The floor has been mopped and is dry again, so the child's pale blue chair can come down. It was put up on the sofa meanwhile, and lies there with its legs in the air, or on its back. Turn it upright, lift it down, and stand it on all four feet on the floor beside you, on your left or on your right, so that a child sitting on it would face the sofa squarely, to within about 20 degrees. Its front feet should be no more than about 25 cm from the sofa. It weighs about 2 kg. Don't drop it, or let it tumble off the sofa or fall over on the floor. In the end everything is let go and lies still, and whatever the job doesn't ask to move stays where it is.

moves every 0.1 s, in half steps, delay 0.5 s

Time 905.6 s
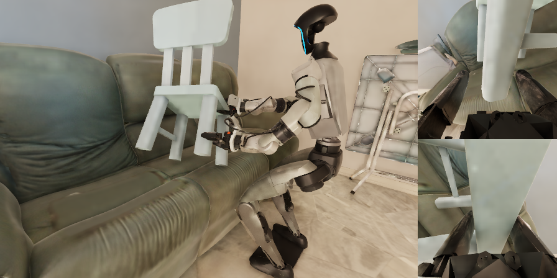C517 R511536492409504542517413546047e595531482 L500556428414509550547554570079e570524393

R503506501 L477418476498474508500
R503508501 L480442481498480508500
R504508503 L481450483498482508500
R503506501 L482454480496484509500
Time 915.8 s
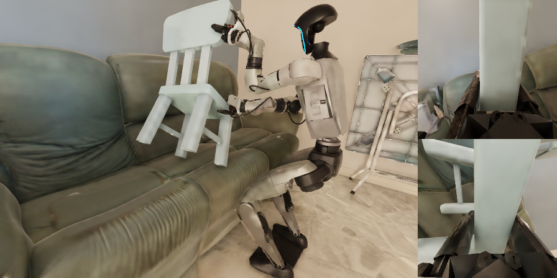C517 R512536494411504545518412545049e595531482 L505452492430466562552535578033e548508463

R498494497
R527498494498494508500
R557504491496490514500
R556500490496490514500
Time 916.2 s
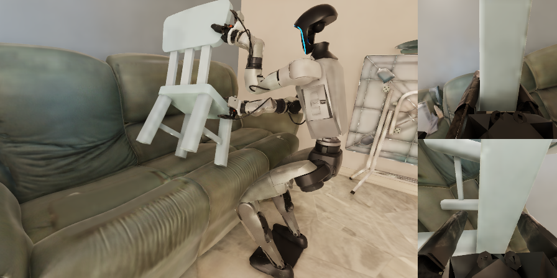C517 R513538496411506546517412544077e596531482 L505452492430466562553534578033e548508463

R556494494497488515500
R561502507497488515500
R561506512496490514500
R555504517497490511500
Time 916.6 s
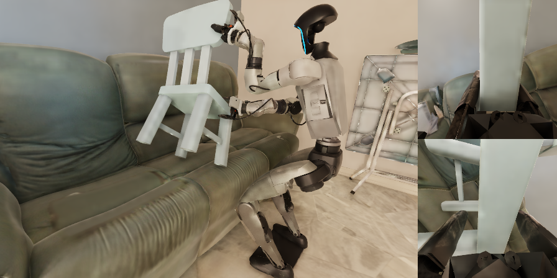C517 R516539495410505544518413545077e599533483 L505452492430466562553534578033e548508463

R556510531498494505500
R563518543
R543512531495498503500
R544514535491500505500 L480502497503492494490
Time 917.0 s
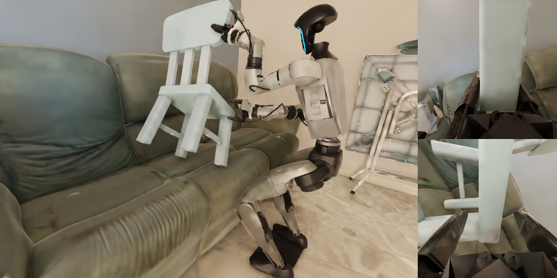C517 R528541496408498538521415548077e613541488 L505452492430466562553534578033e548508463

R553520542490504508500 L462504494507486487490
R566526553490508508500 L445508492511480483490
R545514537492506507500 L452508488510480485490
R547514540487510510500 L452510479511480483490
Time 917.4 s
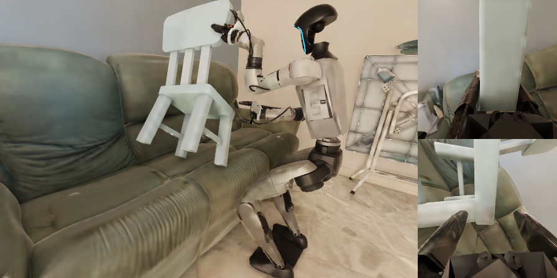C517 R537543501406496535521415548077e624543492 L505452492430466563553534578033e548508463

R556520547484514513500 L453512478508480482490
R569528555483518514500 L451514477509480479490
R551524543487514510500 L463516482508484482490
R552522544485516510500 L463514475507484480490
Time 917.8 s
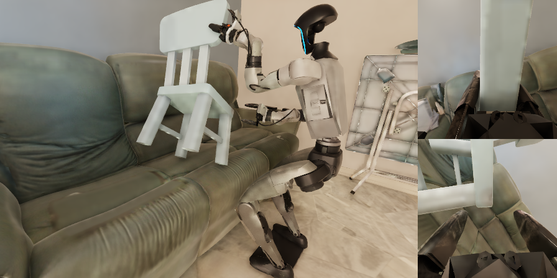C517 R547546508407494537526418551077e634542495 L500451491424467555548529583033e548506464

R560526551484518513500 L465514469506486478490
R573534558483520514500 L461512467507486476490
R555526545487516510500 L470512475505488481490
R532516528492510502500 L477498462505488484490
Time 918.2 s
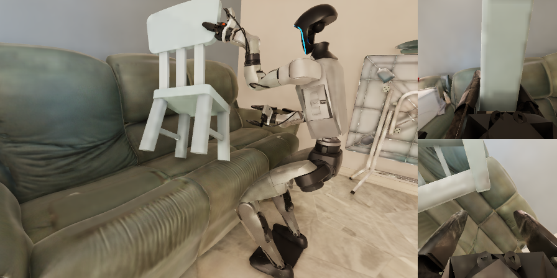C517 R554548513410489543535424554077e639541495 L494451488417469546541522589033e548504465

R518510515496506497500 L481484449505488484490
R514512513 L487484457504490486490
R513510511 L491470450506490490490
R513510511 L492454440508490493490
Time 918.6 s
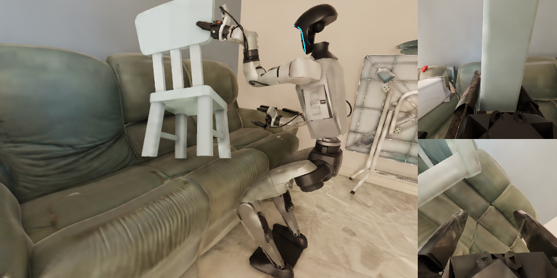C517 R563552520415485551546432557077e644540494 L488452481410476537534514593034e547500464

R513510511 L498452451506492499490
R508508507 L496446443508490507490
R505504504 L493436430514492513490
R504504503 L490428416517492514490
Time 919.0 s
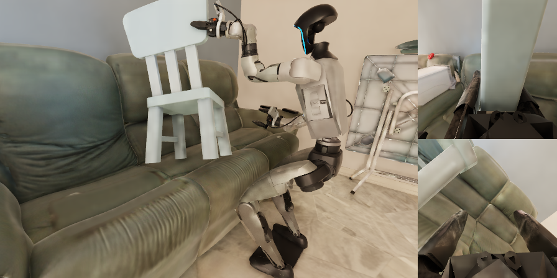C517 R565552522416485553548433557077e644540494 L483454473405489529528507596034e545495462

L489422410518490515490
L503410418510492517490
L513402429501494518490
L519410448498494522490
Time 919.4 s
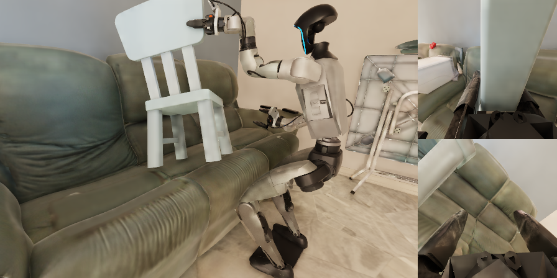C517 R566553523417486554548433557077e645540494 L479455466403499525525502597034e543489458

L526404456484494525490
L528404459476494523490
L529404461470496521490
L525412463473494522490
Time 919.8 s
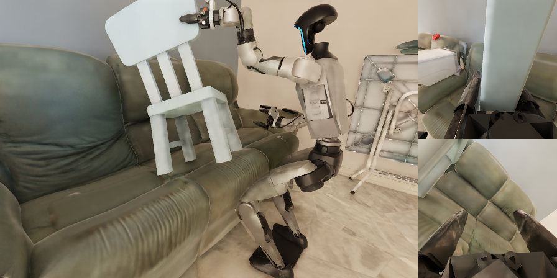C517 R566553523417486554548433557077e645540494 L475453454402504522521493597034e541483452

L519422469475494521490
L518430474479494521490
L518432479482494521490
L517434477484494520490
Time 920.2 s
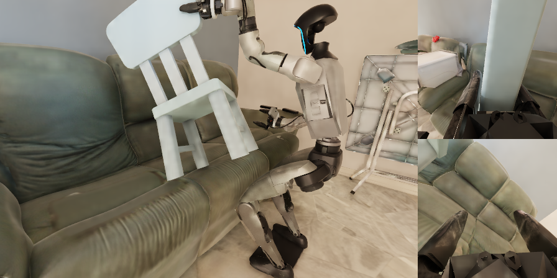C517 R566553523417486554548433557077e645540494 L477446450403507524524499597035e541476447

L517432477484494520490
L518432474484494520490
L517438477487494521490
L513442479490492524490
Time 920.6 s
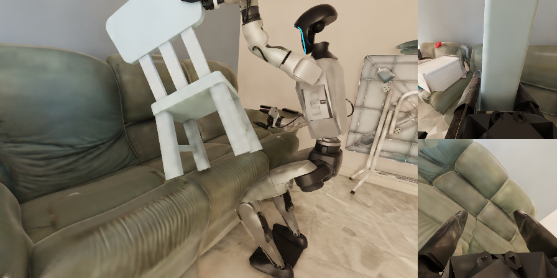C517 R566553523417486554548433557077e645540494 L478441447404509525526509596033e543469442

L514446483493492524490
L514446483493492524490
L514446483493492524490
L513446482493492524490
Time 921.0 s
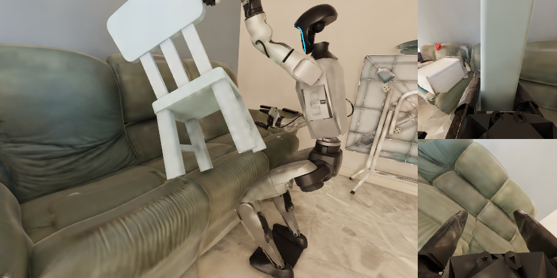C517 R566553523417486554548433557077e645540494 L479438447404512526528515595033e546466441

L511450483494492522490
L509456488496496518490
L509472495500500512490
L505492504
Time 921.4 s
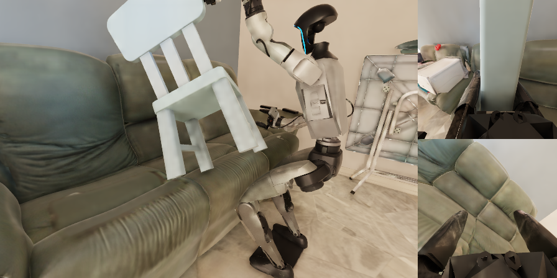C517 R566553523417486554548433557077e645540494 L479438447404512526528515595033e546465440

L500506509
L499508507
L497504504
hold
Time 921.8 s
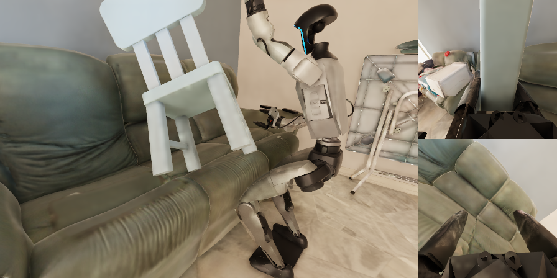C517 R566553523417486554548433557077e645540494 L480432443402504521521521595033e547464440

hold
hold
hold
hold
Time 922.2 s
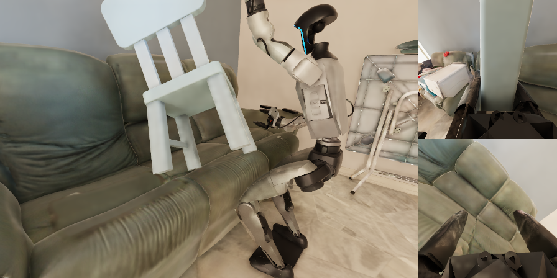C517 R566553523417486554548433557077e645540494 L481432444403504522523519595033e547464440

hold
hold
hold
L507500501500496500490
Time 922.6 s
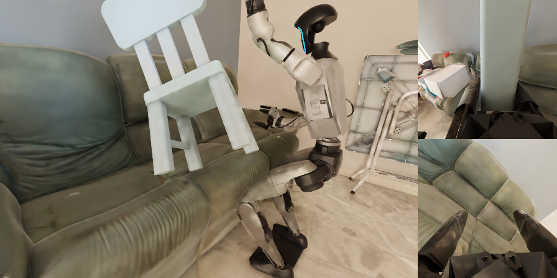C517 R566553523417486554548433557077e645540494 L480432444403504522522520595033e547464440

L515502503500490500490
L529502495500482500490
L535502485502476499490
L542500461502466499490
L547500444502460499490
L538500424500460500490
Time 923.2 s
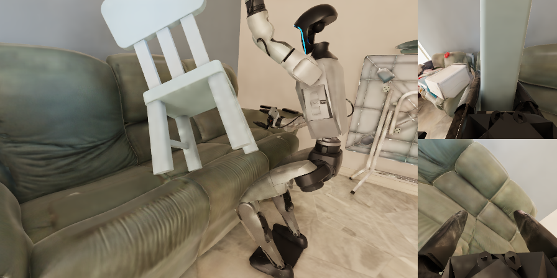C517 R566553523417486554548433557077e645540494 L481431445402503522522521595033e547464441

L526500410500462500490
L514502405502468499490
L510500410502472499490
L506504416502478499490e497500481
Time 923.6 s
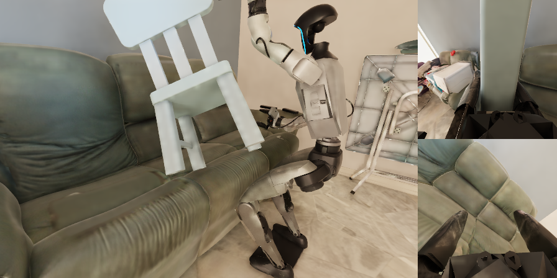C517 R566553523417486554548433557077e645540494 L487431444401503512512521597033e546466443

L505504422501480497490e498500485
L504508420501478497490
L503512418502474495490
L502522421502470495490
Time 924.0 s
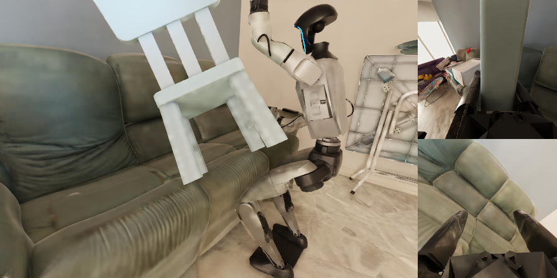C517 R566553523417486554548433557077e645540494 L492429428400501491491522597033e545466439

L504526425500470496490
L502534430500472496490
L503536432498472497490
L501538436498474497490
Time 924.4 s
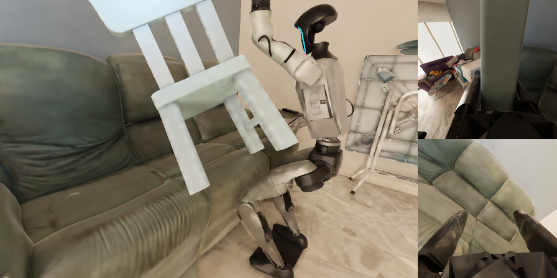C517 R566553523417486554548433557077e645540494 L493428416402500483483521596033e545465435

L501540436498474497490
L498540442498478497490
L495538455498484497490
L491534468500488496490
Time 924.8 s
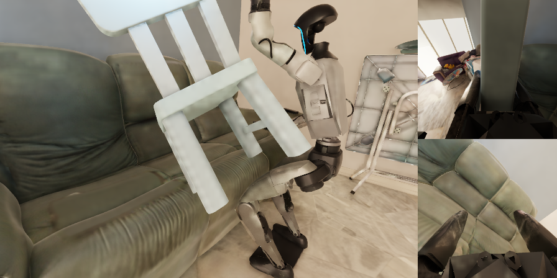C517 R566553523417486554548433557077e645540494 L495432401406501466467521592033e543468429

L491532475501490497490
L493532479501492497490
L495528482500492496490
L497524483500492496490
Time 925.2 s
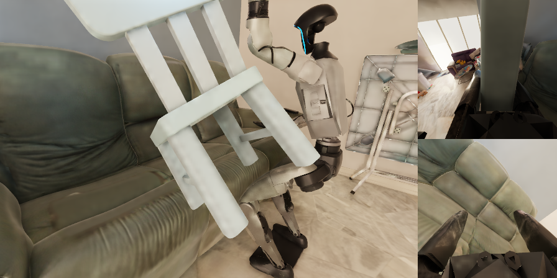C517 R566553523417486554548433557077e645540494 L496437388412501452454522586033e541473424

L498520485498492497490
L498522485497492495490
L499520482497490495490
L499520482500490496490
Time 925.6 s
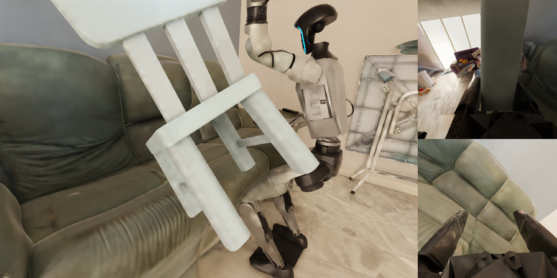C517 R566553523417486554548433557077e645540494 L495441383414501449451521584033e540477422

L502518483498490497490
L502514487498492497490
L501510490497492495490
L504508491497492495490
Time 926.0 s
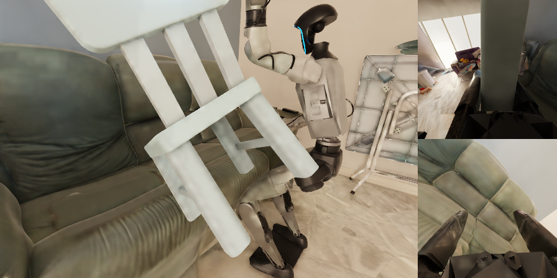C517 R566553523417486554548433557077e645540494 L495444382414501448450521584033e539480421

L502508492497494495490
L501510493496494493490
L502506495497494495490
L502504495
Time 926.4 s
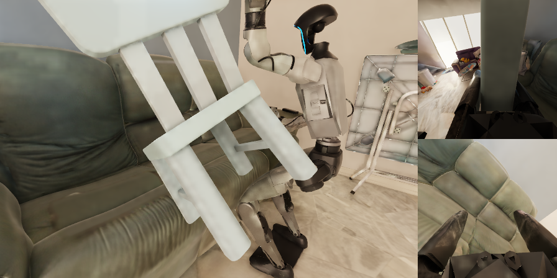C517 R566553523417486554548433557077e645540494 L494445381415501447448521583033e539481420

L503504496
L501504497
hold
hold
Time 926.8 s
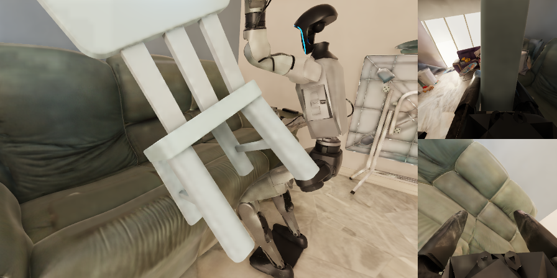C517 R566553523417486554548433557077e645540494 L495446380416501446448522582033e539481420

hold
L500508491
L499516482500496500490
L503522476498494501490
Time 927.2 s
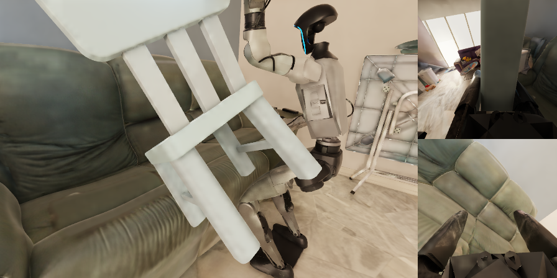C517 R566553523417486554548433557077e645540494 L495446380417502445447522582033e539482419

L504520475500494504490
L505516476500494504490
L508512477503494505490
L508508482
L507506484
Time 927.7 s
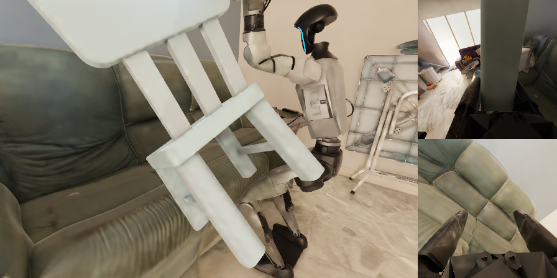C517 R566553523417486554548433557077e645540494 L494449378418503443446524580033e538483419

L507504484499496503490
L509504483497496502490
L509504483497494502490
L510498485497496504490
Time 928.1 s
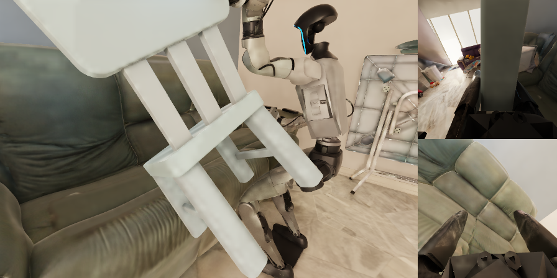C517 R566553523417486554548433557077e645540494 L494453375419503441443523579033e538487418

L510492490
L512490489
L511490491
L510490492
